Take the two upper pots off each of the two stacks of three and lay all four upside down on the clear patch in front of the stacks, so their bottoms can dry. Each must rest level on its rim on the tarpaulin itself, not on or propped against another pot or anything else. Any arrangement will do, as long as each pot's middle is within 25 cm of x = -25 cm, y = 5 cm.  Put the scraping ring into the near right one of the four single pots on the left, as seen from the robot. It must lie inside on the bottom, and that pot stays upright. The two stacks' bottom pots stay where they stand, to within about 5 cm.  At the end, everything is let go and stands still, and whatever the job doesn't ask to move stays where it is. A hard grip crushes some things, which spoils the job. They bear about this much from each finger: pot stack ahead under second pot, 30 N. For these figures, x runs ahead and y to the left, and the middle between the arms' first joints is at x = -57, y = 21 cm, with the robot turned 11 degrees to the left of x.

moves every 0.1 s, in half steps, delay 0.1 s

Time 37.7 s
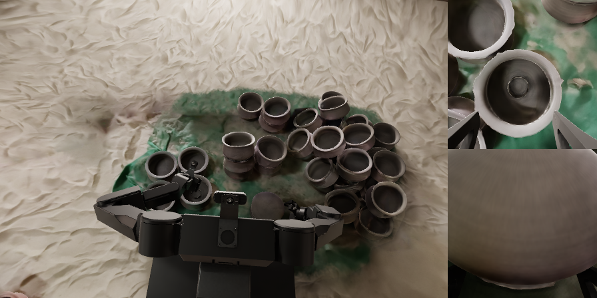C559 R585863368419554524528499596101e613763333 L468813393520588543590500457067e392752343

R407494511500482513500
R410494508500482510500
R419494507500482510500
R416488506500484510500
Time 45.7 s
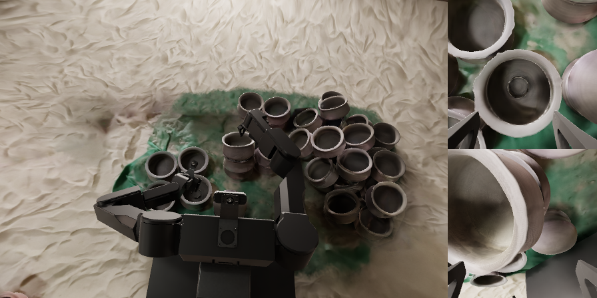C559 R539790437484597482566497425101e569722382 L468813393520588543590500457067e392752343

R529500508498512494500
R522496506499508498500e501484502
R520496507499506498500
R530492510502506493500
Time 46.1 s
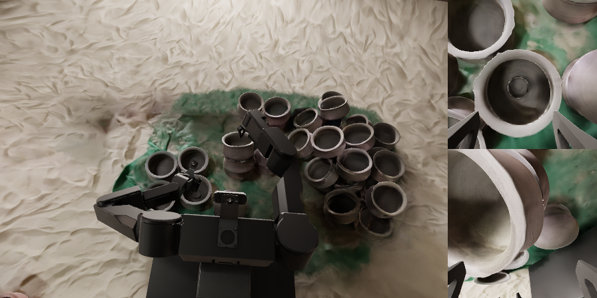C559 R538791436482596479563495422101e565721383 L468813393520588543590500457067e392752343

R527494509501508494500
R514498505
R511498504
R504498502
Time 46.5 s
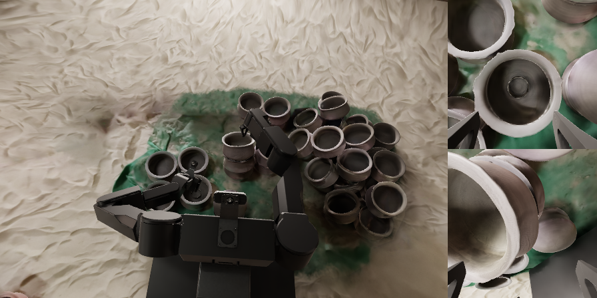C559 R541791438484597480561493421101e565720383 L468813393520588543590500457067e392752343

hold
hold
hold
hold
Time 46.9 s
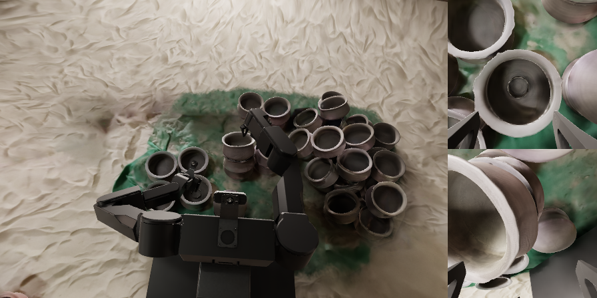C559 R542791438485597480560493420101e565720383 L468813393520588543590500457067e392752343

hold
R502516499500500500495
R503530498503500500495
R500550490501502502495
R493568480495500504495
R489580473492500503495
